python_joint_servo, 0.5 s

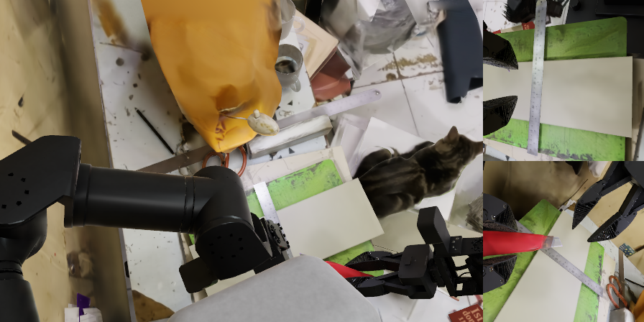R joints 50 -49 -14 -126 -36 30 48, 184 -203 94, 16 78 -61, 70 -52 -49, 31. L joints 93 166 71 -112 -67 -49 -40, 251 -84 120, 8 -26 -96, 98 20 2, 37. Camera 130 12 1134, 29 -5 -96, -18 -98 0
right.servo_j([0.879, -0.862, -0.251, -2.200, -0.622, 0.521, 0.831])
right.gripper.move(0.031)
left.servo_j([1.617, 2.902, 1.237, -1.951, -1.168, -0.862, -0.691])
left.gripper.move(0.037)

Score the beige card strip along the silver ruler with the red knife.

right.servo_j([0.452, -0.908, 0.105, -1.707, -0.214, -0.222, 1.226])
right.gripper.move(0.021)
left.servo_j([1.653, 2.893, 1.274, -1.945, -1.179, -0.899, -0.708])
left.gripper.move(0.036)
